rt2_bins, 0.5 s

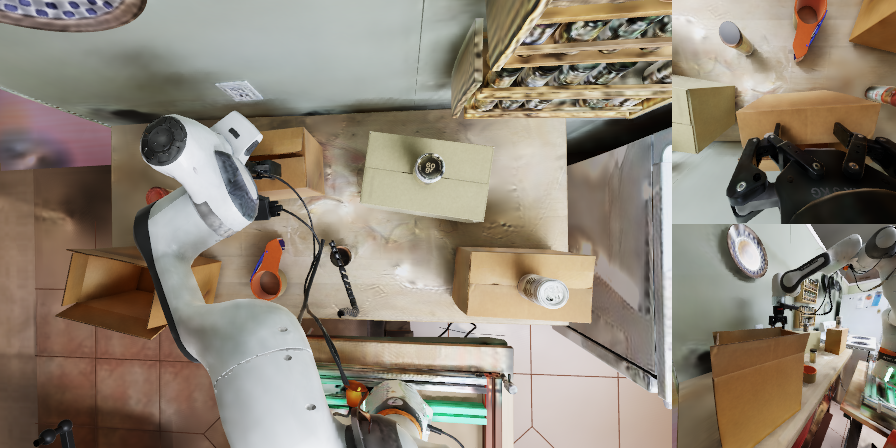R 557 297 221, 0 1 -100, -3 100 1, 88. Camera 449 -2 1062, 1 14 -99, 0 -99 -14

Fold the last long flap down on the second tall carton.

0 117 118 138 128 128 128 0
